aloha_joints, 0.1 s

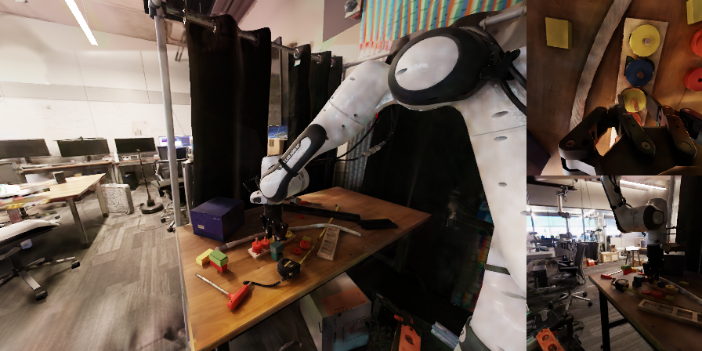R joints -1 19 2 -122 0 141 -87, 577 12 27, -1 0 -100, -100 4 1, 36. Camera 135 471 457, 71 -66 -24, -69 -72 -3
[-0.019, 0.337, 0.039, -2.129, -0.009, 2.465, -1.514, 0.43]

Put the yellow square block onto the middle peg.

[-0.019, 0.336, 0.039, -2.128, -0.008, 2.463, -1.514, 0.06]
